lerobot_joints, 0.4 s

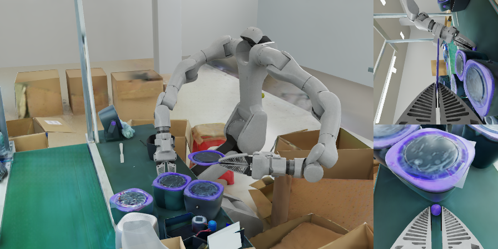R joints -10 10 -107 -43 64 -32 28, 527 265 21, 9 53 -85, 99 -17 0, 23. L joints 130 55 -36 -66 72 -62 59, 373 492 220, 87 -49 0, 0 0 -100, 4. Camera 944 1695 858, -31 -89 -34, -94 33 0
{"right_j1.pos": -10.4, "right_j2.pos": 9.7, "right_j3.pos": -106.5, "right_j4.pos": -42.9, "right_j5.pos": 64.1, "right_j6.pos": -32.0, "right_j7.pos": 27.6, "right_grip.pos": 19, "left_j1.pos": 130.1, "left_j2.pos": 54.7, "left_j3.pos": -35.8, "left_j4.pos": -65.5, "left_j5.pos": 72.2, "left_j6.pos": -62.1, "left_j7.pos": 58.8, "left_grip.pos": 4}

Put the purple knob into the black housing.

{"right_j1.pos": -9.2, "right_j2.pos": 4.2, "right_j3.pos": -101.2, "right_j4.pos": -52.6, "right_j5.pos": 62.1, "right_j6.pos": -37.2, "right_j7.pos": 25.1, "right_grip.pos": 11, "left_j1.pos": 130.1, "left_j2.pos": 54.7, "left_j3.pos": -35.8, "left_j4.pos": -65.5, "left_j5.pos": 72.2, "left_j6.pos": -62.1, "left_j7.pos": 58.8, "left_grip.pos": 0}
